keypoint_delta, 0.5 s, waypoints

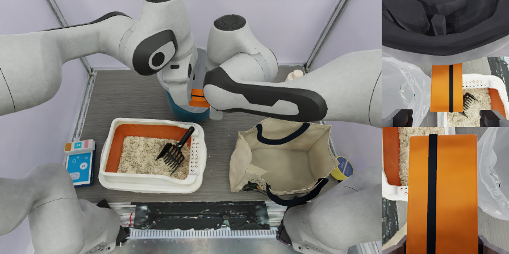R 64 614 453, -4 100 0, 12 0 99, 45. L -17 553 462, 18 98 -1, -12 1 -99, 65. Camera 956, -2 86 50, 100 3 0

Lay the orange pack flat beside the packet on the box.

R501501499500499505499499496 L507560496515499504517492512
